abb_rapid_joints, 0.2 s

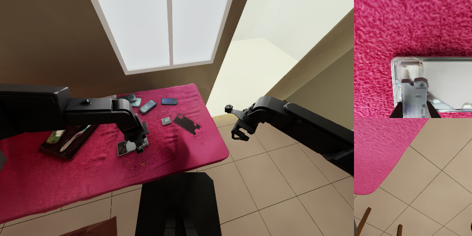R joints -28 54 48 -109 -55 10 87, 436 -273 112, 0 0 -100, 79 -61 0, 99. L joints 62 -41 -100 106 -17 -70 -12, 418 202 44, -1 0 -100, -38 92 0, 20. Torso joints 61. Base. Camera 220 24 563, 53 -1 -85, 0 -100 1
T_ROB_R: MoveAbsJ [-27.6,54.4,48.2,-108.9,-55.3,9.6,86.9], vmax, fine, tool0;
T_ROB_R: g_MoveTo 99.4;
T_ROB_L: MoveAbsJ [62.3,-41.2,-99.8,105.8,-16.8,-69.9,-11.5], vmax, fine, tool0;
T_ROB_L: g_MoveTo 19.9;
Set_torso [60.7];
Set_base [0.0,0.0,0.0];

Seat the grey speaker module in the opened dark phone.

T_ROB_L: MoveAbsJ [62.3,-41.1,-99.9,105.8,-16.7,-69.7,-11.5], vmax, fine, tool0;
T_ROB_L: g_MoveTo 8.5;
